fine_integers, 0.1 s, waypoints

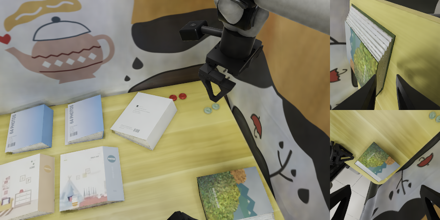R 404 -142 365, 0 3 -100, 67 -74 -3, 89. L 230 -60 33, 19 -81 -56, -13 55 -83, 25. Camera 31 66 791, 61 -13 -78, -21 -98 0
40366,-14177,36550,-29027,-11166,-168,8898,22999,-6004,3256,-3082,26703,-14142,2507

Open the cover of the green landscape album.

40367,-14176,36550,-29026,-11166,-169,8897,23867,-5949,3037,-2121,27037,-14307,2409
